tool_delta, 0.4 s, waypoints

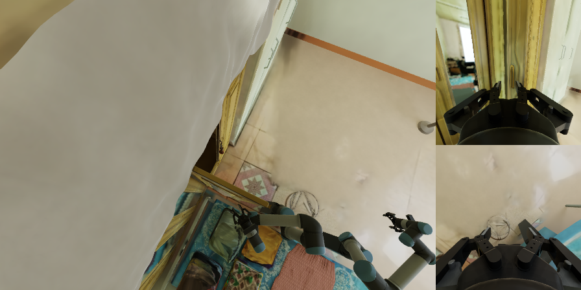R 1386 1597 -209, 2 100 3, 34 2 -94, 85. L 132 1327 -92, -51 0 86, 86 0 51, 36. Camera 1927, 0 97 26, 100 0 0

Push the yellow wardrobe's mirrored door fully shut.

L500527558501500501498
